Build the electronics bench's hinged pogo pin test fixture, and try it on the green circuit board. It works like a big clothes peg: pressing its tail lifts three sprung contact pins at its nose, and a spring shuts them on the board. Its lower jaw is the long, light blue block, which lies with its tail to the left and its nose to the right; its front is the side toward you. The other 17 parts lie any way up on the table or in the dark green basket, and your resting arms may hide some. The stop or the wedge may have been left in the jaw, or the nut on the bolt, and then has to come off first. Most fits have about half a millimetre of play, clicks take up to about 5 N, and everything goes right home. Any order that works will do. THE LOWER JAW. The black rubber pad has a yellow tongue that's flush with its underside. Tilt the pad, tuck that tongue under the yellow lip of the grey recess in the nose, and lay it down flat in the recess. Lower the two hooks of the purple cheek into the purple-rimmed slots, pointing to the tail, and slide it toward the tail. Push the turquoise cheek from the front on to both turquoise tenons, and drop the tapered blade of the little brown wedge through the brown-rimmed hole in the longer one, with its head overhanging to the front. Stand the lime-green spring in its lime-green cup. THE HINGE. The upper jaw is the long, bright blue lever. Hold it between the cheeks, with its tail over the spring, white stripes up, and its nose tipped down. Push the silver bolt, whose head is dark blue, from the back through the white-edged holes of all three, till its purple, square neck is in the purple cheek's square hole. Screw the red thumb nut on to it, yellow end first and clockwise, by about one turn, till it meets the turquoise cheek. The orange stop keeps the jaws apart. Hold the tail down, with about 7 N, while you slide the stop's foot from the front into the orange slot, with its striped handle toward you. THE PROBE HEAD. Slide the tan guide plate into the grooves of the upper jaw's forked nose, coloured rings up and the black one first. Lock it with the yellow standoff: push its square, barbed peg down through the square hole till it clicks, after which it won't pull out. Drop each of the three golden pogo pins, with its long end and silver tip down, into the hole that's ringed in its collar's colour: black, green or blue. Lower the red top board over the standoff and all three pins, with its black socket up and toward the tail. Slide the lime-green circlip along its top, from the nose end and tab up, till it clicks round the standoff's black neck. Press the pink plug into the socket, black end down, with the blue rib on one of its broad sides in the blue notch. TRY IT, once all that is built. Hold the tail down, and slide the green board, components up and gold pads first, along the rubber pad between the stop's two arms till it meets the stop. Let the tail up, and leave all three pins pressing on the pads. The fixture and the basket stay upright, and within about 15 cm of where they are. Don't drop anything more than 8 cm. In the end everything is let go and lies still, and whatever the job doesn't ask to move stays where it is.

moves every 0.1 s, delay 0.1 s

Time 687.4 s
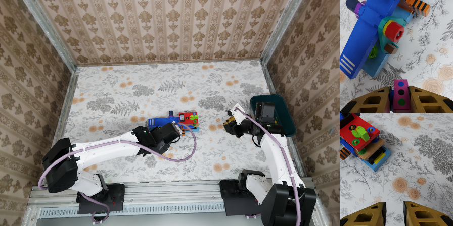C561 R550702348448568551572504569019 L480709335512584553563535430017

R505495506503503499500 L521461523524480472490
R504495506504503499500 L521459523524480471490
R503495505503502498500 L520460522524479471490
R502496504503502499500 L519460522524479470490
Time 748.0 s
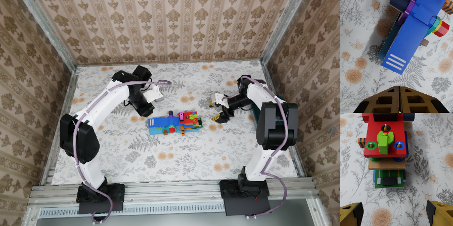C561 R536709364425566499496497600065 L464698358523597502556488418000

R499499493 L496487498
R499499494 L498487500
R499499495 L498487501503501498500
R499499496 L499488501503501498500
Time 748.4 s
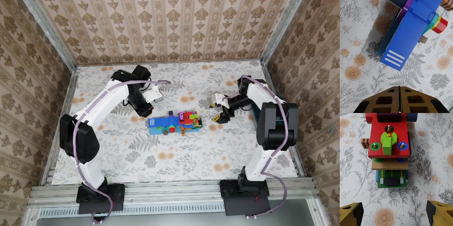C561 R536709363425566497495499600065 L464698357522598501556488418000

R499499497 L499490500
R499499498 L500492500
L501495500
hold
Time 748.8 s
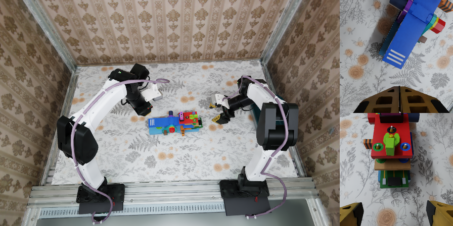C561 R536708362425566497495499600065 L463695357523597503555489417000

hold
hold
L501501500500500500540
L501501500500500500540
L501501500500499500540
